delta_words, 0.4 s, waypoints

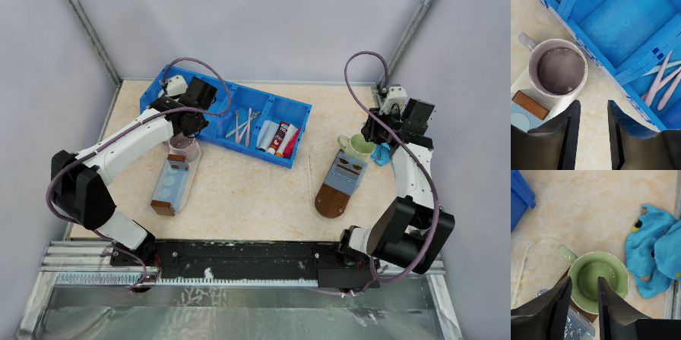R 366 673 533, -12 54 83, 99 1 14, 26. L -184 672 545, -27 66 70, 87 -14 47, 26. Camera 874, 2 87 49, 100 -2 0

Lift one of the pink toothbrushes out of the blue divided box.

R left 122 up 6 away 33 tipnear 1 cw 8 tipleft 3 open 1 L right 15 up 66 near 46 tipnear 6 cw 31 tipright 16 open 12
